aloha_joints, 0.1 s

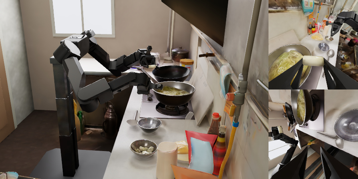R joints -46 45 34 -93 -109 -37 78, 470 -208 255, 7 77 -63, -8 -62 -78, 35. L joints 37 -30 -21 98 67 -26 -58, 488 104 319, 43 -83 -36, -87 -49 7, 52. Camera 567 -1764 830, -10 93 -34, 99 11 0
[0.650, -0.525, -0.374, 1.712, 1.163, -0.462, -1.020, 0.52, -0.795, 0.779, 0.589, -1.617, -1.894, -0.640, 1.355, 0.35]

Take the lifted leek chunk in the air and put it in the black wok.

[0.606, -0.622, -0.310, 1.844, 1.108, -0.265, -1.110, 0.48, -0.813, 0.904, 0.722, -1.624, -1.816, -0.644, 1.309, 0.35]
